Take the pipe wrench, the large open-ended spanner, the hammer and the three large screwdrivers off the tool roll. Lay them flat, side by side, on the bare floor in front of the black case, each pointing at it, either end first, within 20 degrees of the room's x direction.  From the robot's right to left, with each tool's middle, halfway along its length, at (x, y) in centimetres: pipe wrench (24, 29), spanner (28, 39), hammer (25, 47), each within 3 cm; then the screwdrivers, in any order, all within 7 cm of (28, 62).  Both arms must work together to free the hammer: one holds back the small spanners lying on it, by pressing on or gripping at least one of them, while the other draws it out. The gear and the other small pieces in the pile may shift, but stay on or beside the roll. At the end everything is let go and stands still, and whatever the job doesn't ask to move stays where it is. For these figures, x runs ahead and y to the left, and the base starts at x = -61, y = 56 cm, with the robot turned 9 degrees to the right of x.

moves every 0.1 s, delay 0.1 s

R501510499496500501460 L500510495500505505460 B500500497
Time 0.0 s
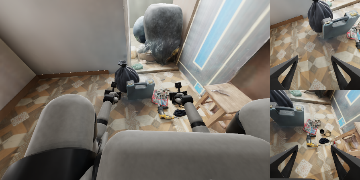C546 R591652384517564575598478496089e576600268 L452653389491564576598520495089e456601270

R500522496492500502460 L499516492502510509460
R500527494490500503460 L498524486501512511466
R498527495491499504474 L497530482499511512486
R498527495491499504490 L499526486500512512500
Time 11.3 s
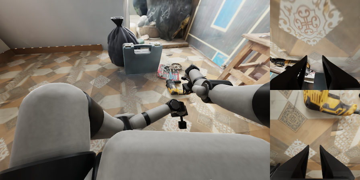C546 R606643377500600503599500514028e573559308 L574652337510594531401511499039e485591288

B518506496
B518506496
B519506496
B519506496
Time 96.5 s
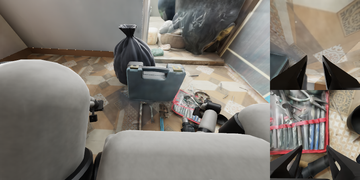C546 R628665340525590535583498444065e564605264 L434650344505598521401508490040e417539278

R504508503
R501510504
R499510504
R500508504
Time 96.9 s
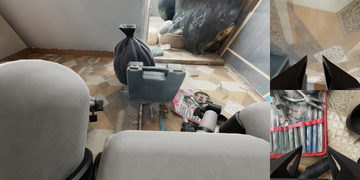C546 R630668340526590535582499443065e564604266 L434650344505598521401508490040e417539278

R501509504
R501510504
R500507503
R500503502
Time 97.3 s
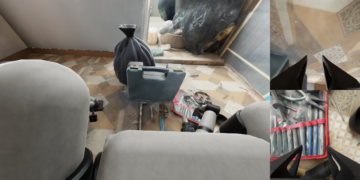C546 R630670341525590535582499443065e564603267 L434650344505598521401508490040e417539278

R500502501
R499502501
R499502501
R500502501
R500502500
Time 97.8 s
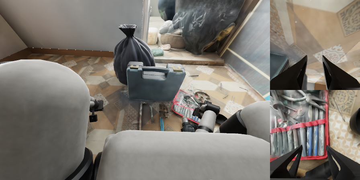C546 R630670342525590536582500443065e565603268 L434650344505598521401508490040e417539278

R499502500
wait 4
R502505501
R504509502
R505510503
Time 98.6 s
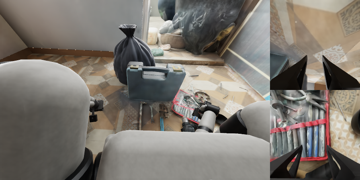C546 R630673342524590536582501443065e565603268 L434650344505598521401508490040e417539278

R506507504
R506507505
R505508505
R505508504
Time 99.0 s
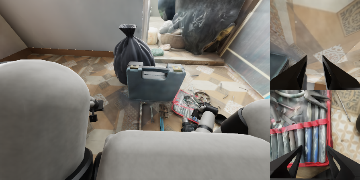C546 R631677343524590536582501443065e567601271 L434650344505598521401508490040e417539278

R505507504
R504504503
R503503501
R502504500
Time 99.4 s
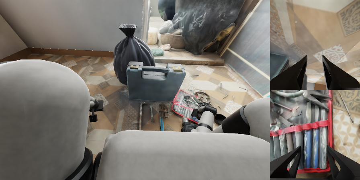C546 R632678345525590536582500443065e568600273 L434650344505598521401508490040e417539278

R501505499
R500503499500500500495
R500503498500500500495
R500503497500500500492
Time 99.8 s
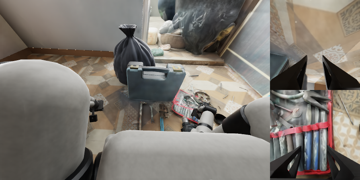C546 R633678346525589537582500443061e568600273 L434650344505598521401508490040e417539278

R499503497500500500492
R499504497499500500492
R499503497499500500492
R499503497499500500492
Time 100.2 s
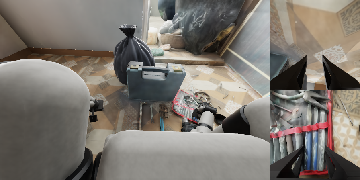C546 R633678346526589537582500443052e568600273 L434650344505598521401508490040e417539278

R500503497499500500495
R500503498499500500495
R498503496500497500506
R496502495500494500500
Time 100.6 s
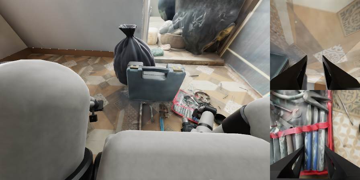C546 R633678345526589537582500443052e569601271 L434650344505598521401508490040e417539278

R496502491499489500500
R494501490499486501500
R495501491499488501500
R497501492499491500500
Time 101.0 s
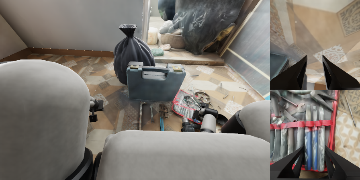C546 R631678343520589542590500457051e570603265 L434650344505598521401508490040e417539278

R498502496499496500514
R499503498499498500508
R499503499
R498502500
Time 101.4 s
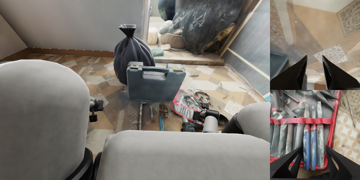C546 R631678342519589542592499460060e572604262 L434650344505598521401508490040e417539278

R496503500499499501495
R497503500499499501495
R498503500499500501492
R498503499499500501492
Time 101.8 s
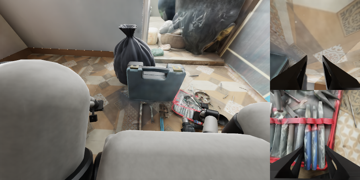C546 R631678342518589542592500461053e572604262 L434650344505598521401508490040e417539278

R498503499499500501492
R499502499499500500492
R499502498499500500495
R499502498499500500495
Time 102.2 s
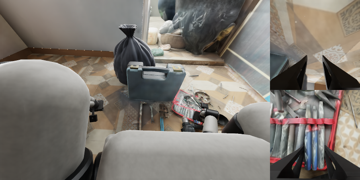C546 R631678342518589542592500461052e572604263 L434650344505598521401508490040e417539278

R500496498499500500506
R500490498
R500485501
R500482505
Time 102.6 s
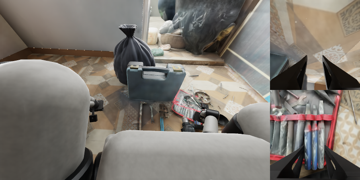C546 R630678338518591538591499459052e572604261 L434650344505598521401508490040e417539278

R501483510503498499500
R503486511503498499500
R503489510503499499500
R502490511503499499500
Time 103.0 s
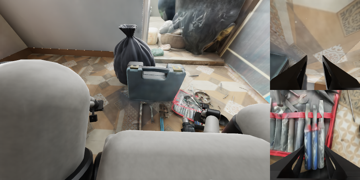C546 R630677338517591538592500460052e572604260 L434650344505598521401508490040e417539278

R502490511503499499500
R502490511503499499500
R501491509503499499500
R501494507
R500498503
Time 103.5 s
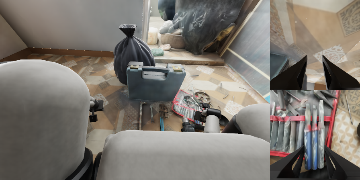C546 R630674340518590540592500460052e572604260 L434650344505598521401508490040e417539278

hold
hold
R498490502
R496479503
R493466506
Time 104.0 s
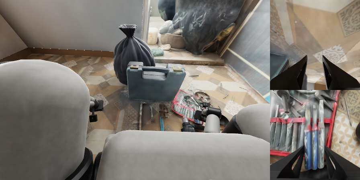C546 R629670341517590540592500461052e572604260 L434650344505598521401508490040e417539278

R490462505499498500500
R480471504495494500500
R474481503493491499500
R477490502494493499500
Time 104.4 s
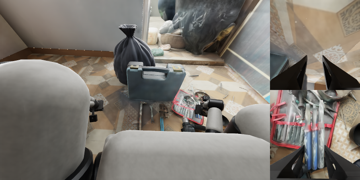C546 R621658344513592536595499468052e575604259 L434650344505598521401508490040e417539278

R478492502493492499500
R473495501491490498500
R474495504493490499500
R476494504493491499500
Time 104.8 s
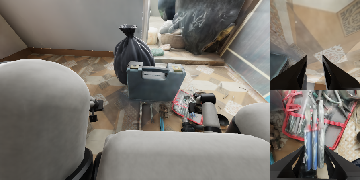C546 R608656346509595528598496482052e579602260 L434650344505598521401508490040e417539278

R474495502492490499500
R475496504493491499500
R478496502493492498500
R478497500492492497500
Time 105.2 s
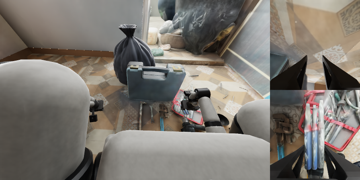C546 R597653348505598520600495496052e586597265 L434650344505598521401508490040e417539278

R470497502492491498500
R484498502496495498500
R486498503497497498500
R477499502496496498500
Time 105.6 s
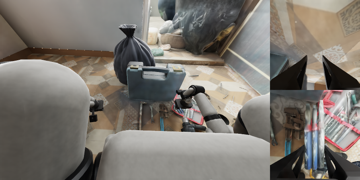C546 R587653349505599513600494506052e588592270 L434650344505598521401507490040e417539278

R464496503495494499500
R473493503497496500500 L502498500
R478492504498498499500 L501498501
R473496503498499498500
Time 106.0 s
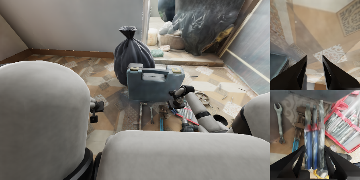C546 R576657350505599509599494513052e582594275 L434654344505598521401507491040e418542279

R461497501497498500500
R469496501 L501501498
R474496501
R471498501 L499502501
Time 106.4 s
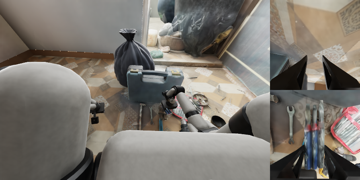C546 R562661352505600508599494515052e572596278 L434659344505598521401507491040e419546280

R460498500 L501503499
R472499499 L501502499
R473499498
R470500499 L498501501
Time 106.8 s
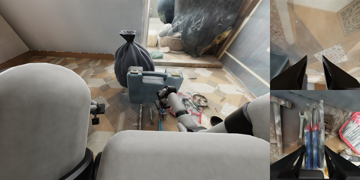C546 R553663353505600508599494515052e563598279 L434661344505598521401507491040e419547280

R460499500
R470499500
R471500499
R469501500
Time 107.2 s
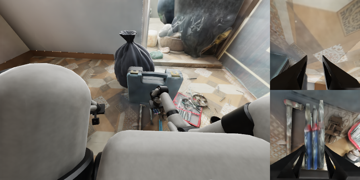C546 R539664354505600507599494515052e551597281 L434662344505598521401507491040e419548281

R459500500
R470500501
R471501501502500501500
R469505501504501501500
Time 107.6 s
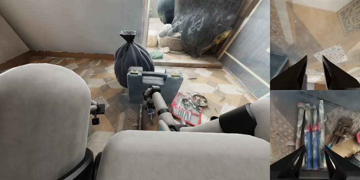C546 R529664355505600508599494514052e543596281 L434662344505598521401507491040e419548281

R463506499504501502500
R463509497504501502500
R464511499505502503500
R470508499504501503500e475496492
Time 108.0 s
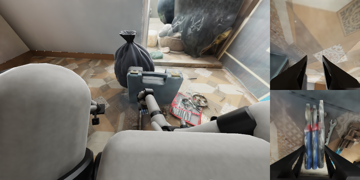C546 R515669356501599515599497512052e535595279 L434662344505598521401507491040e419548281

R472510499505502503500e475497490
R464514499507503505500
R469512497506502504500
R474513496506502503500
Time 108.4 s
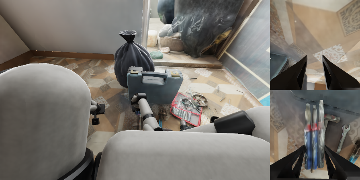C546 R504674356497597524599501510052e527594277 L434662344505598521401507491040e419548281

R472515498508503503500
R473511498506503503500e484494496
R474511499505503503500e484492500
R468514499507503505500
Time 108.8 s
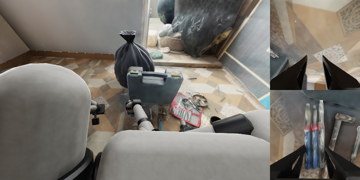C546 R495680357496594535600502506052e524593276 L434662344505598521401507491040e419548281

R470509498506501505500
R481510500504501502500
R487513504504502501500
R488510504
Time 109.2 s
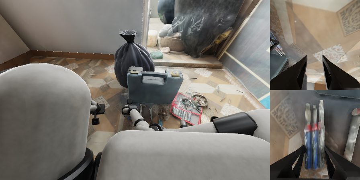C546 R486687356492591541600506505052e522590281 L434661344505597522401508491040e419548280

R492513505
R494508504
R494507502
R496504500500501501516e499503503 L500501497
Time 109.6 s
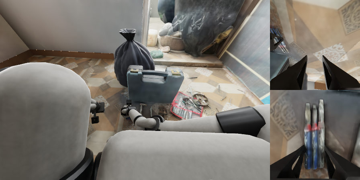C546 R485686357492590542600506505054e523586285 L434658345506597522401508491040e418545280

R500500500500500500516 L501499498 B500500500
R500500500500500500511 L501497500
R505505497 L500498500
R503506495
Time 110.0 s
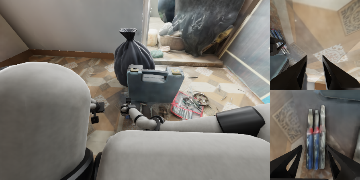C546 R486685358492590543600506505067e524587285 L434657345506597522401508491040e418545280

R497502497
R497501498e495496501
R497501497
R497501497
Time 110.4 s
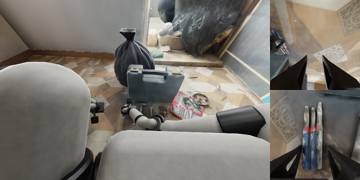C546 R486685358492590543600506506067e524587286 L434657345506597522401508491040e418545280

R499502498e496497501
R501502498e496497501
hold
R497499500
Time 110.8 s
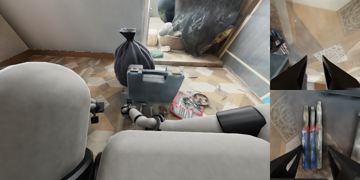C546 R487686358494590543600504505067e523586286 L434657345506597522401508491040e418544280

R497500499
hold
hold
hold
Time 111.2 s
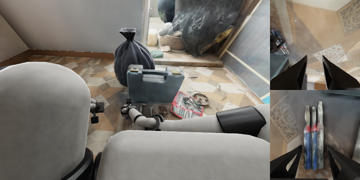C546 R486686358493590543600506505067e523586286 L434657345506597522401508491040e418544280

hold
hold
hold
R500491500
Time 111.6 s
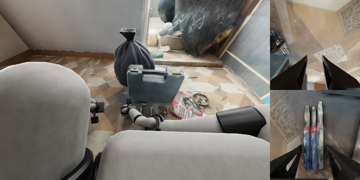C546 R486686358493590543600506505067e523587284 L434657345506597522401508491040e418544280

R500482501
R506481495
R511484491496500497500
R504478490494498498500
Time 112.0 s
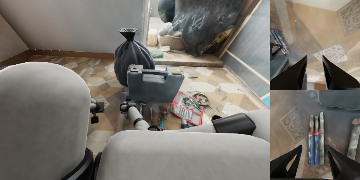C546 R484677358491590542600507507067e521592276 L434657345506597522401508491040e418544280

R503470496495497499500
R503470500497498499500
R502478498496498499500
R501492494496499499500
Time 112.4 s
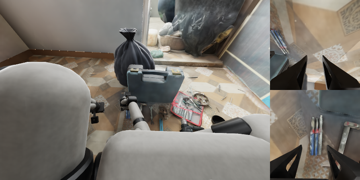C546 R485666358490593536599507510067e520593272 L434657345505597522401508491040e418544280

R501496498e495498497
R501497500
R500498500
R500498500
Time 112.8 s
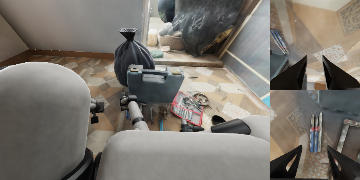C546 R486665357491593536599506510067e519593271 L434657345505597522401508491040e418544280

R500498499
hold
hold
hold
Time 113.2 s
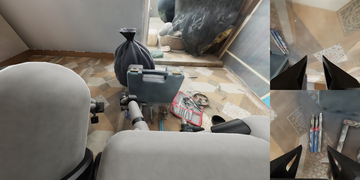C546 R486665357491593536599506510067e519593271 L434657345505597522401508491040e418544280

hold
hold
hold
hold
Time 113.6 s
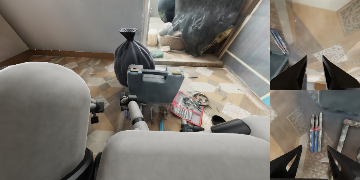C546 R486665357491593535599506510067e519593271 L434657345505597522401508491040e418545280

hold
hold
hold
hold
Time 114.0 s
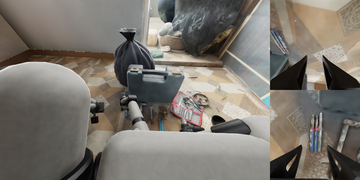C546 R486665357491593535599506510067e519593271 L434657345505597522401508491040e418545280

hold
hold
hold
hold
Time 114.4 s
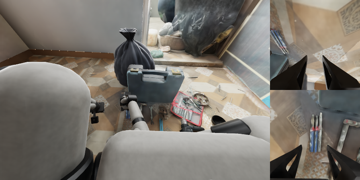C546 R486665357491593535599506510067e519593271 L434657345505597522401508491040e418545280

done
